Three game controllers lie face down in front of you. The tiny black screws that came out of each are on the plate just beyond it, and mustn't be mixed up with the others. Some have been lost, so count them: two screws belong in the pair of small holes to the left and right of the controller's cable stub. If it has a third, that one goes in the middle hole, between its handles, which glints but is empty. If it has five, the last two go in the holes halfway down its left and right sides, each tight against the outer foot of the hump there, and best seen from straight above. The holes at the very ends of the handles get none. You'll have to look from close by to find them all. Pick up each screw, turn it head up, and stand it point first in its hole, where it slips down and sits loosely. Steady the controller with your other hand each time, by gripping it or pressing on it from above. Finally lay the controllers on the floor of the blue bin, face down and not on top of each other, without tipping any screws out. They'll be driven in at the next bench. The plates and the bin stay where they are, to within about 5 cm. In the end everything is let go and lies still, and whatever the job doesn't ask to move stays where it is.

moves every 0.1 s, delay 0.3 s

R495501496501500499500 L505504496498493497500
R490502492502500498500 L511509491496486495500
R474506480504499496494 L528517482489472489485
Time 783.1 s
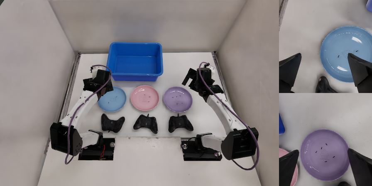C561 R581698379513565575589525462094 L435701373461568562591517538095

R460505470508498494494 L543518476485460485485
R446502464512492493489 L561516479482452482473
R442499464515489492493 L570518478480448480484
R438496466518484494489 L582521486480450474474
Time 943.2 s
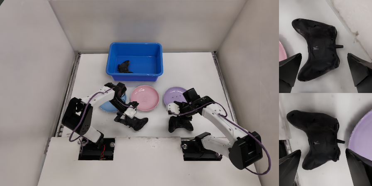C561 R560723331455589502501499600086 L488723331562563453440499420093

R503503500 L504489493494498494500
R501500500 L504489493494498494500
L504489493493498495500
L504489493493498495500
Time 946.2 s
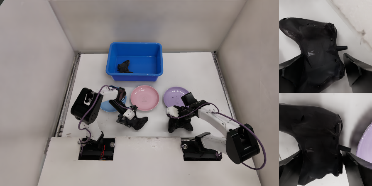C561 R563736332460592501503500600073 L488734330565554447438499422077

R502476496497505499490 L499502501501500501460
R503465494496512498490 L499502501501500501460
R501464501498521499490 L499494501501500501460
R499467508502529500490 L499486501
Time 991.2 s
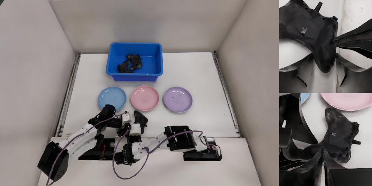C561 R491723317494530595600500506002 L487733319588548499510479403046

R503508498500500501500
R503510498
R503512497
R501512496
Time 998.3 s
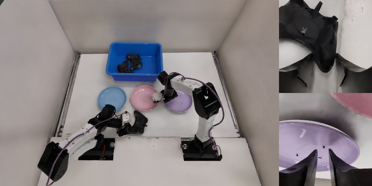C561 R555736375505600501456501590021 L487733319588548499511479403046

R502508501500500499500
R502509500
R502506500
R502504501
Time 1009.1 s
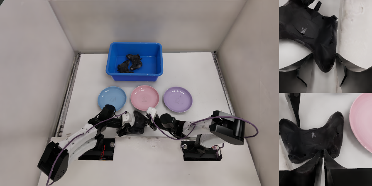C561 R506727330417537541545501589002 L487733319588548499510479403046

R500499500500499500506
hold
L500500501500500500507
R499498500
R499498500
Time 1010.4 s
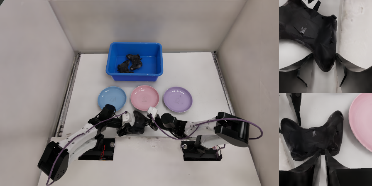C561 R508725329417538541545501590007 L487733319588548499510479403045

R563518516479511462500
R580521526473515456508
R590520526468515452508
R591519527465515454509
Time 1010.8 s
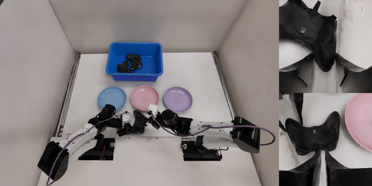C561 R510719329420545540545501589007 L487733319588548499510479403045

R589520526463514455500
R584518525461512460505
R579513527461512465500
R569508530464511471505
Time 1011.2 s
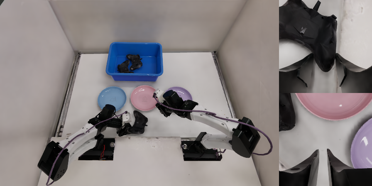C561 R532719344452578541565500576015 L487733319588548499510479403045

R561505530467510476500
R547507541475508482500
R537510554482506486500
R525515551489503491500
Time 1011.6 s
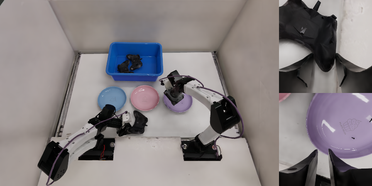C561 R556724361490599512580501560021 L487733319588548499510479403045

R517519542494501495500
R515520517494500496500
R514519502494499497500
R512514497494499497500
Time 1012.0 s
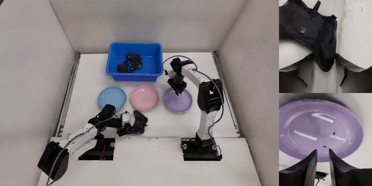C561 R565728380500600501585500552022 L487733319588548499510479403045

R510510496495499497500
R508510495495499497500
R507509495495499497500
R507509495495500497500
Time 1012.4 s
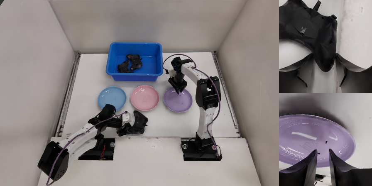C561 R567731383500600499585500552022 L487733319588548499510479403045

R507509495495500497500
R507508495495500497500
R505505496496500498500
R503500497
R501497498
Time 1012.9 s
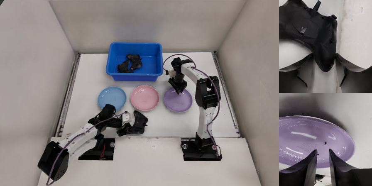C561 R568733383502600497585500553022 L487733319588548499510479403045

R500497499
R500497500
R499497501
R499497502
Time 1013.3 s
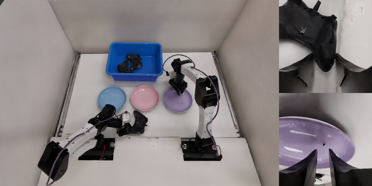C561 R569735382503600494585501553022 L487733319588548499510479403045

R499498502
R499498503
R499499502
R499499502
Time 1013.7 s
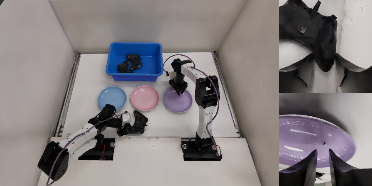C561 R569734382503600493585501553022 L487733319588548499510479403045

hold
hold
hold
R501503501
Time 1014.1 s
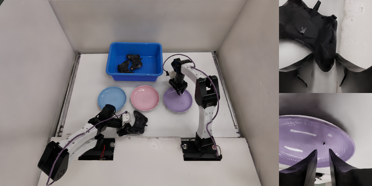C561 R569734382503600494585501553022 L487733319588548499510479403045

R502506502501501500500
R502508502502501500495
R502510502501501500495
R502511500
R502512498
R502514497
R502515496
R502516495
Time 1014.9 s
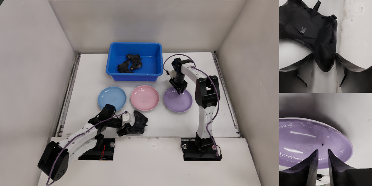C561 R569734384503600496585500552017 L487733319588548499510479403045

R502517493
R503516493
R502514494
R502512495
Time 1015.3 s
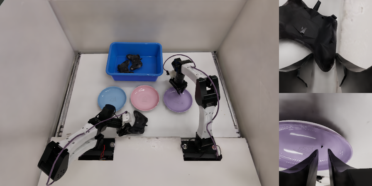C561 R569735384502600497585500552017 L487733319588548499510479403045

R502511496
R502511495
R502511494
R502510495
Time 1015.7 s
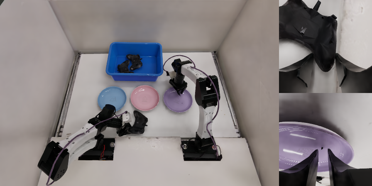C561 R569736384502600496585500552017 L487733319588548499510479403045

R501507497
R500502500
hold
hold
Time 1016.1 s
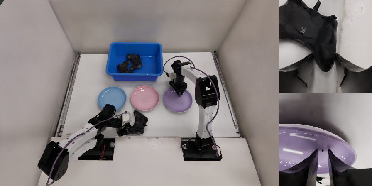C561 R570738382503600495585500552017 L487733319588548499510479403045

R500500501500500500495
R500500501500500500495
R500500500500500500495
R499500500500500501495
R499500500500500501495
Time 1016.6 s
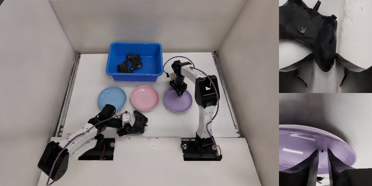C561 R570739382503600495586500552015 L487733319588548499510479403045

R499500500500500501495
R499501499499500501495
R498500499499500501495
R497500499
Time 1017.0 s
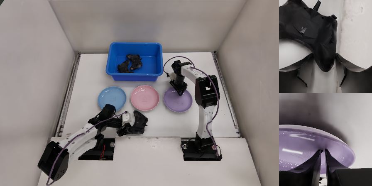C561 R570739383504600495586499552007 L487733319588548499510479403045

R497500499
R497500499
R498500499499500501508
R498500499
R498500500
R498500500
R498501500
R498500500
hold
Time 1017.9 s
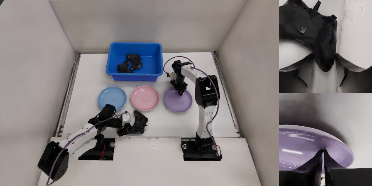C561 R571739383504600495586499552003 L487733319588548499510479403045

hold
hold
hold
hold
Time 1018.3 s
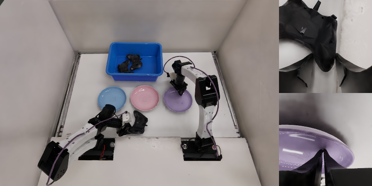C561 R571739383504600495586499551003 L487733319588548499510479403045

R499493500
R499486500
R502479498501500499500
R508471497503499497500
R505467488511496498500
R499462481519494501500
R485459473525490505500
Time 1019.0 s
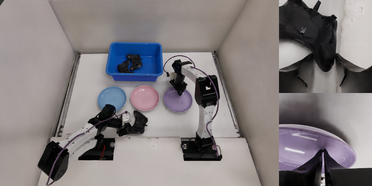C561 R569738382501600493586503551003 L487733319588548499510479403045

R469458476530487509500
R451463477534483513500
R442469472535482516500
R435468467536481520500
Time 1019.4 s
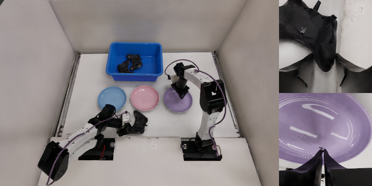C561 R568732372498600500584501555003 L487733319588548499510479403045

R430464468537481525500
R423457472539481532500
R417454473538480537500
R410446471538478544500
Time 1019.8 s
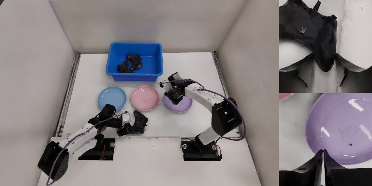C561 R552725358480595523569497572003 L487733319588548499510479403045

R404437468538475551500
R410438463533475552500
R417439460529475552500
R438457468520481541500
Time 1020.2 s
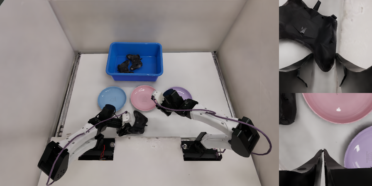C561 R528718343444574537548492588003 L487733319588548499510479403045

R456473475513487531500
R475489486507494519500
R486500491504498511500
R492501495503501509500
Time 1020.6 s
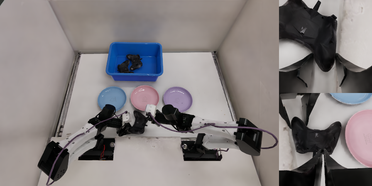C561 R507713328413542526523488596003 L487733319588548499510479403045

R494501498503503508500
R498507498502503505500
R501511498502504502500
R501503501502504503500
